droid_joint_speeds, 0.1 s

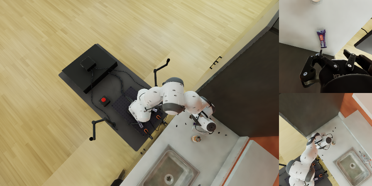R joints 39 15 -9 -136 43 144 -123, 406 294 129, -16 32 -93, -91 -42 1, 87. Camera 155 -225 1423, -23 25 -94, 75 67 0

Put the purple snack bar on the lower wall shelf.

[-0.01, 0.22, 0.07, 0.16, 0.05, 0.06, -0.05, 0.00]
